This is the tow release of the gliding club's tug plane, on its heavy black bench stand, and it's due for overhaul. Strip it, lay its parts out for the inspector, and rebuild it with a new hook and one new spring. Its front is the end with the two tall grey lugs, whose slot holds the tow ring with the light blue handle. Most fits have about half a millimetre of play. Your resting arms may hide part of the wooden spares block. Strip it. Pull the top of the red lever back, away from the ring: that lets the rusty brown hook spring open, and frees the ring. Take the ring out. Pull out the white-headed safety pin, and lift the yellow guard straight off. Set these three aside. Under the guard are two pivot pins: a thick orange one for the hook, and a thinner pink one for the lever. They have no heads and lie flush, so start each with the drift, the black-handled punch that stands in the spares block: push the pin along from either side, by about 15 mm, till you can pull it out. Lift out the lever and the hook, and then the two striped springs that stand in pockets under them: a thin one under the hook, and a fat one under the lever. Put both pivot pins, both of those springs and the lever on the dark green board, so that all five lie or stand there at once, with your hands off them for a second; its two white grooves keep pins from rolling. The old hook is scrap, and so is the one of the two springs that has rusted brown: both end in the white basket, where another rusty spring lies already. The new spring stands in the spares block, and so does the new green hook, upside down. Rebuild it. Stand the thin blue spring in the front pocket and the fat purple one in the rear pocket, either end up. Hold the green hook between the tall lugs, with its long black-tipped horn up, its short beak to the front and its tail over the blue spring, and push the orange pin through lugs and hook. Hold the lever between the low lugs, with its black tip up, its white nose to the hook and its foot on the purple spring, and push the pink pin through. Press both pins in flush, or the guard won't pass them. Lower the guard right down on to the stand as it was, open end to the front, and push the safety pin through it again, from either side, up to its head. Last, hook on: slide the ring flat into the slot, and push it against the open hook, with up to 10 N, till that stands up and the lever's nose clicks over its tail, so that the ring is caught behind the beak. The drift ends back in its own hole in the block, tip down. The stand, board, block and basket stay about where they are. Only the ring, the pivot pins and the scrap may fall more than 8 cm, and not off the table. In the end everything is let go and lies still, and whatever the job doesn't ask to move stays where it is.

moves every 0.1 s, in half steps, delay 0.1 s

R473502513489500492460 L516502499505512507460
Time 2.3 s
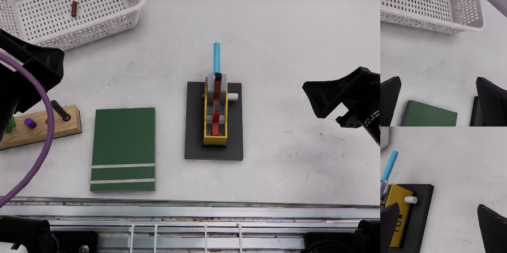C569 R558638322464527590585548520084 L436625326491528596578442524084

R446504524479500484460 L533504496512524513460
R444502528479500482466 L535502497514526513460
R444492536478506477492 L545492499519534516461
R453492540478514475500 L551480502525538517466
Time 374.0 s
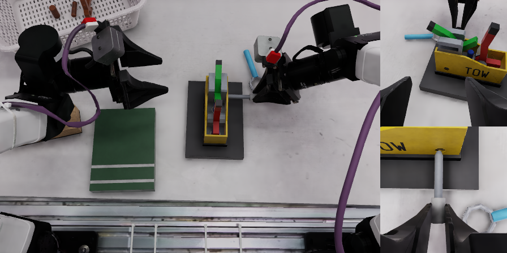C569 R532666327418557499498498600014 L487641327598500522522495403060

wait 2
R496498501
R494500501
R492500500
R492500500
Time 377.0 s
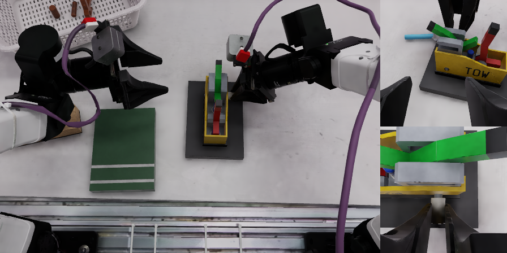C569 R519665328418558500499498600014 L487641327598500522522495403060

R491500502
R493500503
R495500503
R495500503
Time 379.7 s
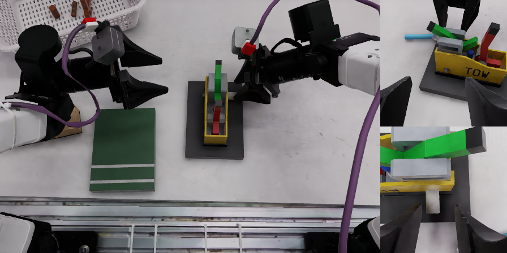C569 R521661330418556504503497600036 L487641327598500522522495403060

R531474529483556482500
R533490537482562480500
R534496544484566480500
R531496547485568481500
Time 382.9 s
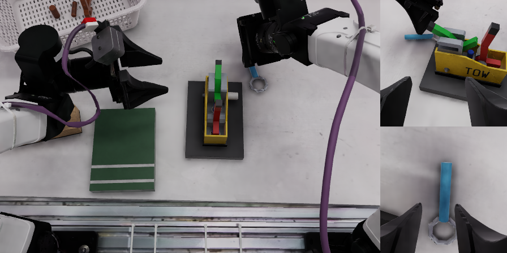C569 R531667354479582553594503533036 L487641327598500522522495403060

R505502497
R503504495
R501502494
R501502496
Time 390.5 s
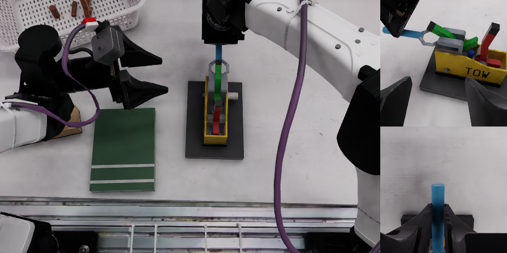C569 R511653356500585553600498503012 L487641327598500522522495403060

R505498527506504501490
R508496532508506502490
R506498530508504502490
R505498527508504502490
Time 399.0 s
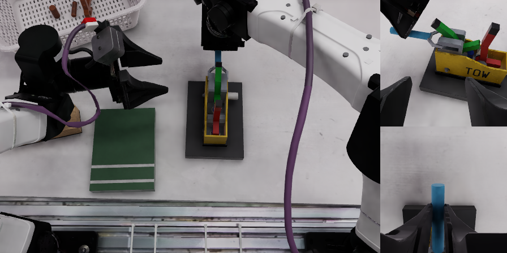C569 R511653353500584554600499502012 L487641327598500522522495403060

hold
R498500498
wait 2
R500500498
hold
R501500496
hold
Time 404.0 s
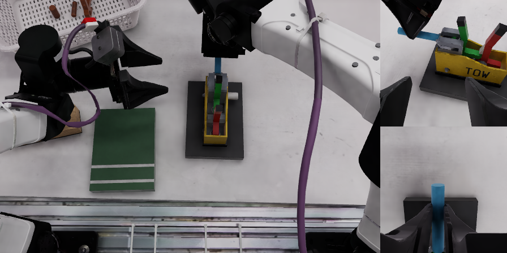C569 R511652349499584555600501501012 L487641327598500522522495403060

R503502527
R503500527
R503498527507502497490
R503498527507502497490
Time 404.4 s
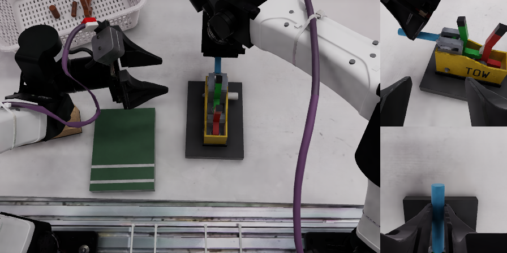C569 R511653349499585553600501501012 L487641327598500522522495403060

R503498527507502497490
R503498527507500497490
R503498525507502497490
R506498524507502497490
R504498521509502498490
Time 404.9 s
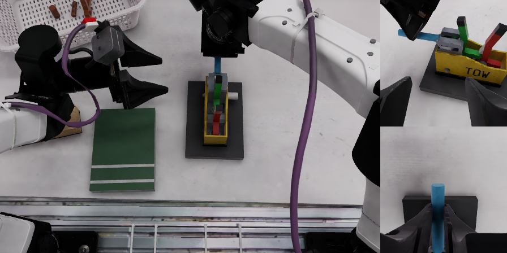C569 R511653349499586551600500502012 L487641327598500522522495403060

R502498521508502500490
R500496518508500500490
R500496518508502500490
R501498516508502500490
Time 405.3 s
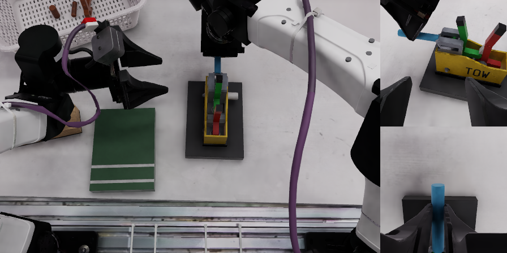C569 R510653349499586551600500503012 L487641327598500522522495403060

R501498515506502499490
R502498513506502499490
R502498509
R503498507
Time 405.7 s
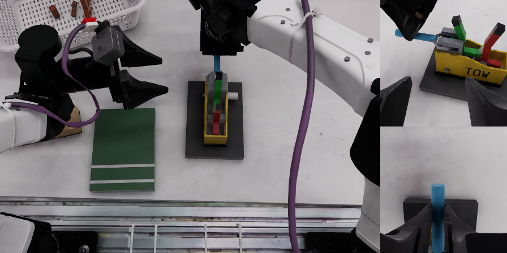C569 R510653350499585553600499503012 L487641327598500522522495403060

R503498505
R503498505
R503498505
R501500504
R501498504
R501500504
R501500504
R501500504
R501498504
R501500504
R501498504502502500525
R501498504502502500525
R501498504502502500522
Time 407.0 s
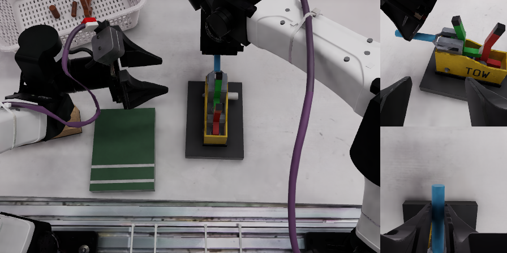C569 R510653351500584555600499502024 L487641327598500522522495403060

R500502490494498501500
R500506482489498502500
R500508480489496502500
R500508480490496500500
R500484482490496500500
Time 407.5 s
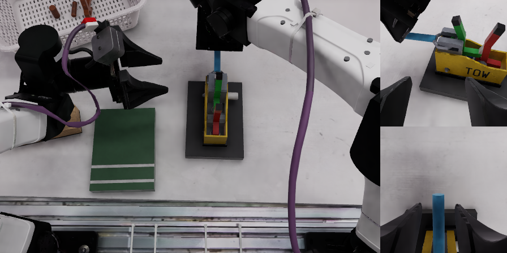C569 R511652353501582558600499501036 L487641327598500522522495403060

R501460484492498500500
R512442480
R520430482
R546444464
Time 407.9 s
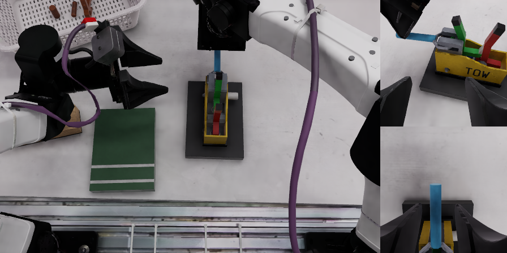C569 R512650351501584554600498501036 L487641327598500522522495403060

R564446454
R562454453
R562464457503496505500
R557476460504494503500
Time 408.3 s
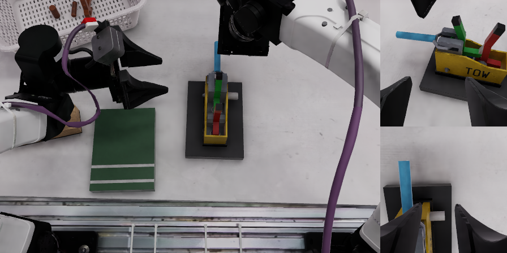C569 R522644344502585553600498499036 L487641327598500522522495403060

R562488455502494502500
R564484458505494503500
R563476462509494506500
R558476463509494506500
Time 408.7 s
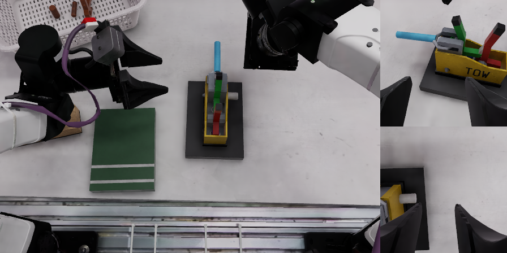C569 R534644336504586551600496499036 L487641327598500522522495403060

R558478463509494506500
R558482465507492505500
R556488464505492505500
R537488479505492505500
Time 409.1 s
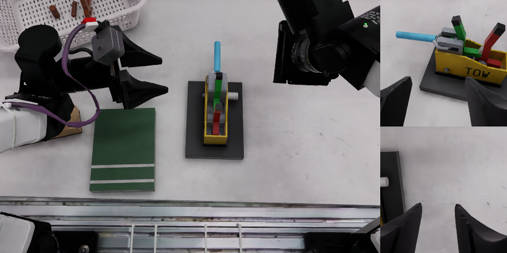C569 R545643328503585552600497498036 L487641327598500522522495403060

R526490483505492503500
R519492485505492503500
R522496484504492503500
R521492488505494503500
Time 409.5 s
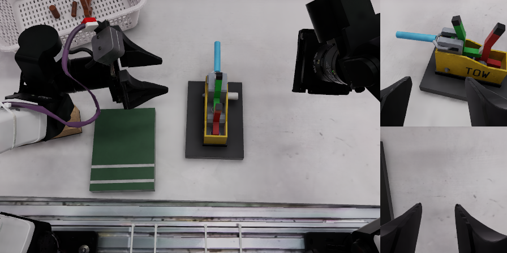C569 R552642324502585552600498499036 L487641327598500522522495403060

R516490491505494503500
R512492492504494503500
R509496494504494503500
R509496494504494503500
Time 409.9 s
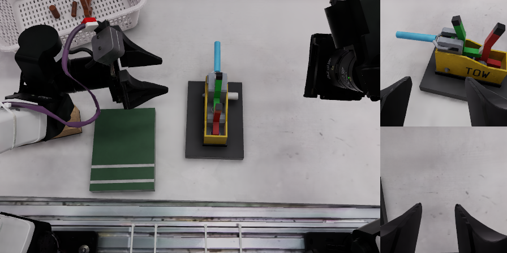C569 R556641322502585553600499499036 L487641327598500522522495403060

R508496491502494500500
R505494493504494501500
R503494496502494500500
R500498498502494502500
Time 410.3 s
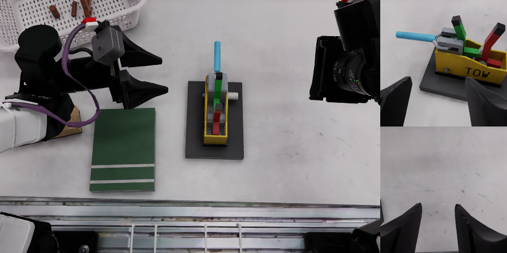C569 R558641321502584554600499499036 L487641327598500522522495403060

hold
R496498499
R494498499
R494498499
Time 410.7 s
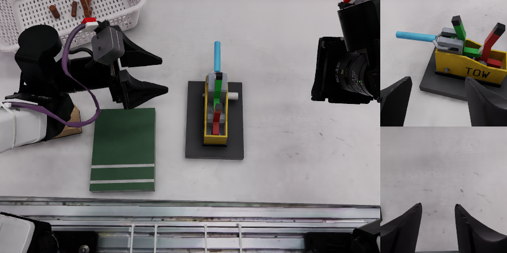C569 R558641320501584554600499500036 L487641327598500522522495403060

R496498501
R495498503
R497498504
R497498504
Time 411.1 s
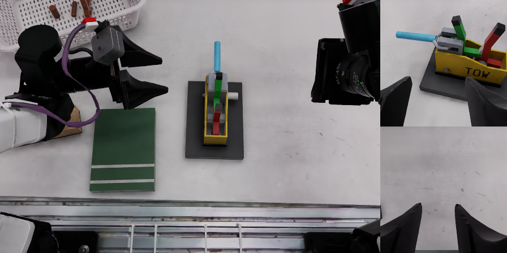C569 R558641320500585553600499502036 L487641327598500522522495403060

R497498504
R499498504
R499498504
hold
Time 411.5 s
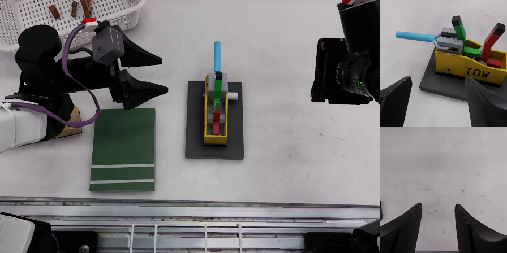C569 R558641320499584554600500502036 L487641327598500522522495403060

hold
hold
hold
hold
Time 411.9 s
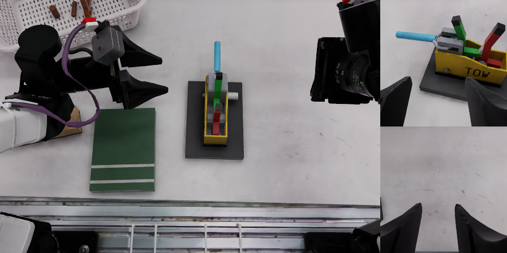C569 R558641320499584554600500502036 L487641327598500522522495403060

hold
hold
hold
hold
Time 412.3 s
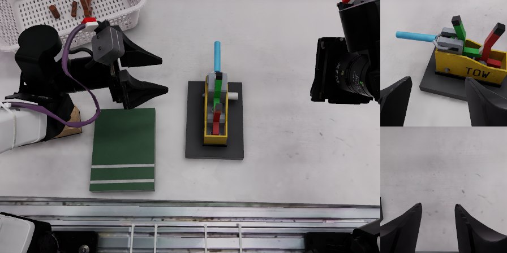C569 R558641320499584554600500502036 L487641327598500522522495403060

hold
hold
hold
hold
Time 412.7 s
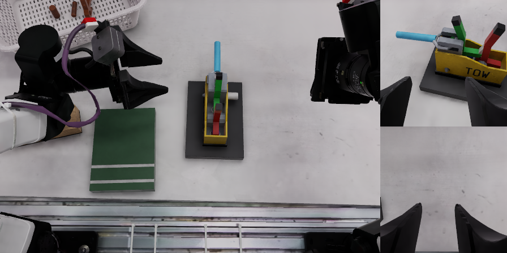C569 R558641320499584554600500502036 L487641327598500522522495403060

done
